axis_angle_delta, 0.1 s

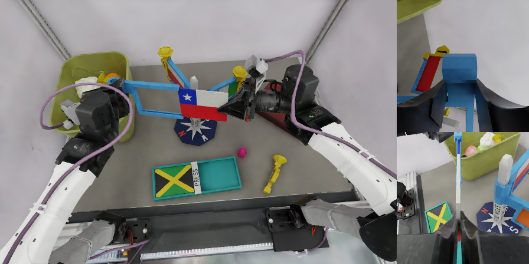R 290 -55 319, 28 95 -13, 92 -30 -25, 4. L 375 234 325, 94 18 -28, 28 4 96, 40. Camera -33 32 816, 45 -3 -89, -7 -100 -1

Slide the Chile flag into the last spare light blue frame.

right position: 0.3 0.8 0.0; rotation: 0.42 0.83 0.36 0.4; gripper: 0.0
left rotation: 0.93 0.38 0.00 0.1; gripper: 0.0
